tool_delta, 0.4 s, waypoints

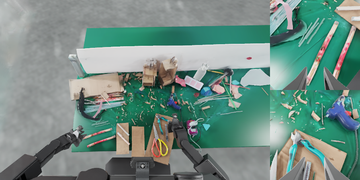R 260 1163 332, -16 70 69, 98 2 20, 29. L -340 1146 238, 45 76 46, 71 0 -70, 25. Camera 1271, 0 90 45, 100 0 0

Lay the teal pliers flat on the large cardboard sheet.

R507539483497501499501 L500500500500500500501
